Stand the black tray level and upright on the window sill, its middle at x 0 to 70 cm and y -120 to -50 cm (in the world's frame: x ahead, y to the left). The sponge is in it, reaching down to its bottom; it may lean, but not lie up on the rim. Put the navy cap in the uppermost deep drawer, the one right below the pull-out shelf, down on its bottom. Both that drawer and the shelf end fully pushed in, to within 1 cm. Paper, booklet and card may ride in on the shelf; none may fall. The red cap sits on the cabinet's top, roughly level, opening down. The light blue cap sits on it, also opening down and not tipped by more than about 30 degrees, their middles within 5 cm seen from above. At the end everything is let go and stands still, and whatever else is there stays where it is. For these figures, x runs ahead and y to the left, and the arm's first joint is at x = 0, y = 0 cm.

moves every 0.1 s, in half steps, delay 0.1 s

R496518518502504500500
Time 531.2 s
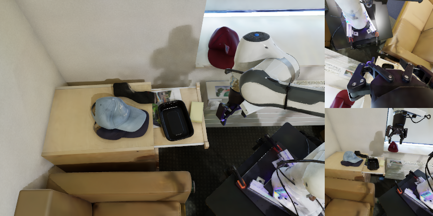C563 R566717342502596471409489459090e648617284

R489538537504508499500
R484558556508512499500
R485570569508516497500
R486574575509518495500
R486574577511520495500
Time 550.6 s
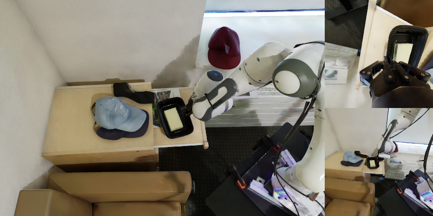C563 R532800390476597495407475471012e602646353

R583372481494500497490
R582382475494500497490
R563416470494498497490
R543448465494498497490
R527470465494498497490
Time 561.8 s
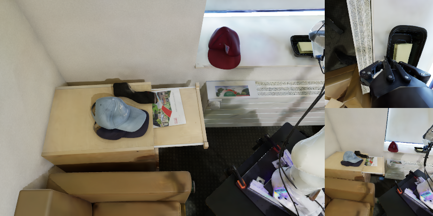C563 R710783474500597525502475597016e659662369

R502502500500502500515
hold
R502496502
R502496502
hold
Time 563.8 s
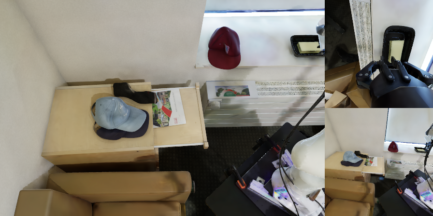C563 R712768472502597523500477597036e658654364

R479398402469490502500
R478400394466488501500
R459396382465482503500
R442390377471480506500
R418416392484478512505
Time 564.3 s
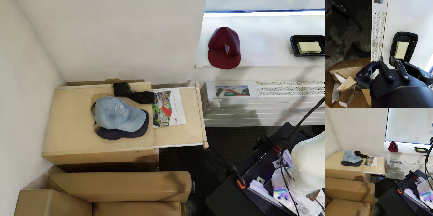C563 R711748457501600505492495600036e654641356

R402444404496476518505
R393470413501474520500
R411488430504480519500
R406500445511482520500
R401508458517482522500
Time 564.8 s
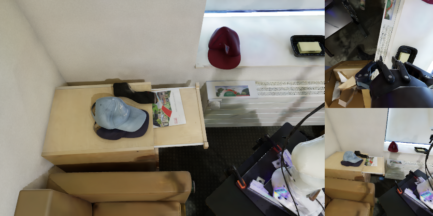C563 R698739445494600501482498598041e649631345

R392514463523480525500
R409510468519484521500
R410508466522484519508
R406508467523484521508
R396510466525484524506
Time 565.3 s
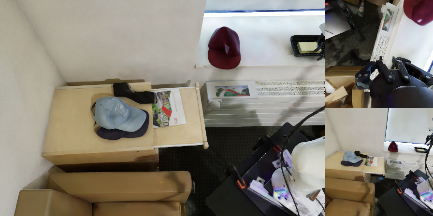C563 R682742441482598509474486595046e647626338

R415506469522486519500
R416506467522486519500
R413506468524486519500
R406508467525484522500
R423506470522488517500
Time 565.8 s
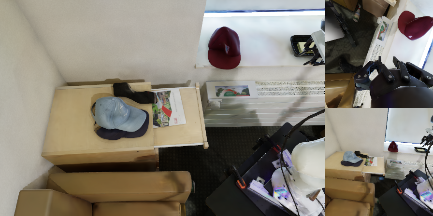C563 R666746438469593519468472590049e645623333

R423506470522488517508
R419506471524486517508
R409508470528484520506
R427506472522488517500
R427506472522488517500
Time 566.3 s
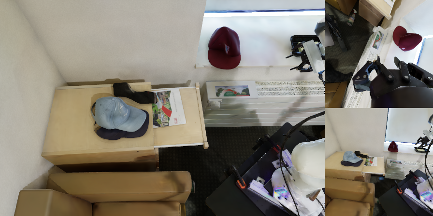C563 R650749434457586526465457583057e643621330

R423506474524488517500
R413506474528486520500
R429504476522490515500
R425504474522488515508
R419502475524488517508
